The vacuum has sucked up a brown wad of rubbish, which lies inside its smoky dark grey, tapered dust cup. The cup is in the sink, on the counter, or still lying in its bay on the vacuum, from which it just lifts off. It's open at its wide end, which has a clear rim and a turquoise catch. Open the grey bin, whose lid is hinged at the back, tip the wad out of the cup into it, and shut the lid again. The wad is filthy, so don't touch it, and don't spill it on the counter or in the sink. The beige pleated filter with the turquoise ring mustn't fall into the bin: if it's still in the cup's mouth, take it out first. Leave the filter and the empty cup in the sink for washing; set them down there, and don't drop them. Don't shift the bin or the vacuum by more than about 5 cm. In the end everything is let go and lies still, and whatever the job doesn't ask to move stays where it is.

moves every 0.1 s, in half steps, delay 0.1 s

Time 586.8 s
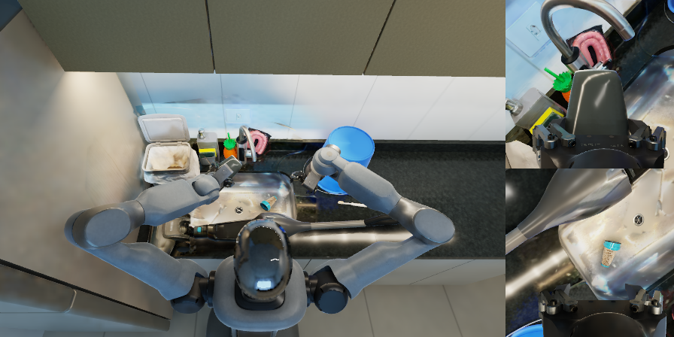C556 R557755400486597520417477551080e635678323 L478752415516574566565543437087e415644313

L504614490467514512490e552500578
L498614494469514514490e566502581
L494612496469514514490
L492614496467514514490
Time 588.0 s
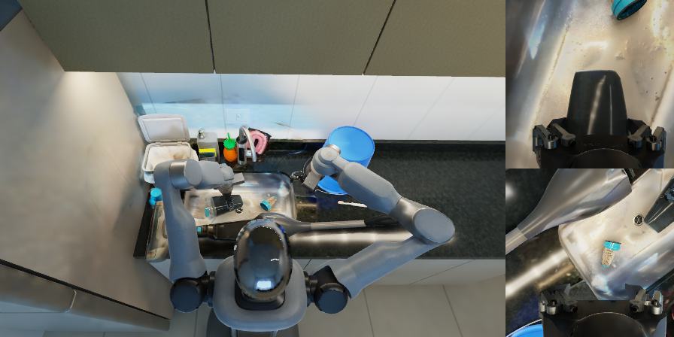C556 R557755400486597520417477551080e635678323 L477821409501600502532501405087e446670362

L496564504e487558529
L502542504
L500526500
L500512500500500498516
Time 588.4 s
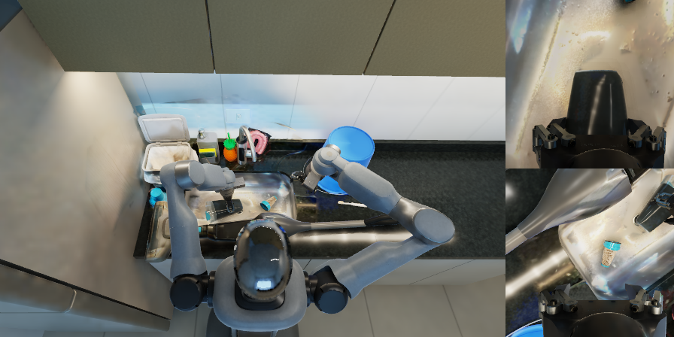C556 R557755400486597520417477551080e635678323 L476829410500600500532500405087e446679367

L500510496500500498517
L500500500500500500514
L500500500500500500505
L502498504
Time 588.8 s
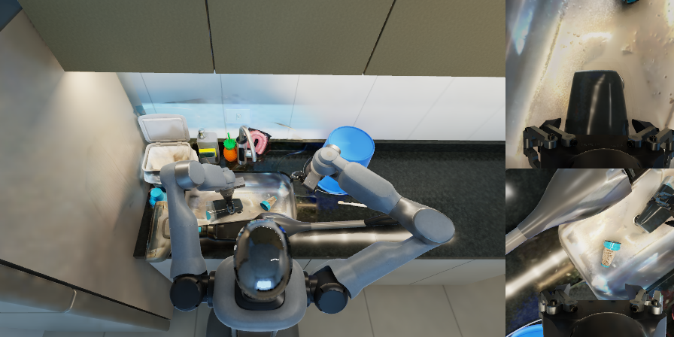C556 R557755400486597520417477551080e635678323 L477829410500600501532501405102e446679367

hold
hold
hold
hold
hold
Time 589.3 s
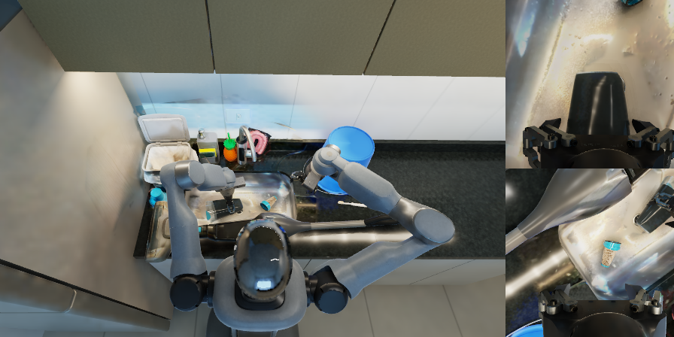C556 R557755400486597520417477551080e635678323 L477829410501600502532501405102e445677366

hold
L500466500
L500432498
L496410504504500500460
L492410502504500500460
L478402505508500500467
